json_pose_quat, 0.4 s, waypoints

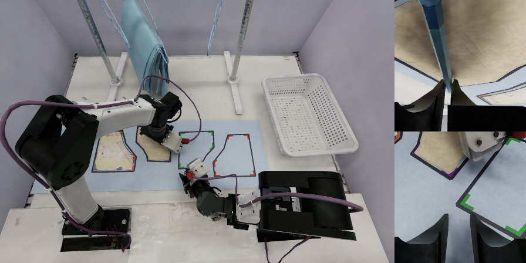R 153 33 35, 76 59 -26, 59 -80 -7, 24. L 320 176 23, 16 19 -97, -87 48 -5, 7. Camera -10 7 692, 44 -3 -90, -1 -100 3
{"right": {"position": [0.153, 0.033, 0.035], "rotation": [0.215, -0.760, -0.230, -0.568], "gripper": 0.024}, "left": {"position": [0.320, 0.176, 0.023], "rotation": [0.118, -0.507, 0.853, 0.040], "gripper": 0.007}}

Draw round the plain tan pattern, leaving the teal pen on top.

{"right": {"position": [0.153, 0.034, 0.034], "rotation": [0.213, -0.762, -0.234, -0.565]}, "left": {"position": [0.308, 0.186, 0.020], "rotation": [0.120, -0.499, 0.855, 0.074], "gripper": 0.000}}
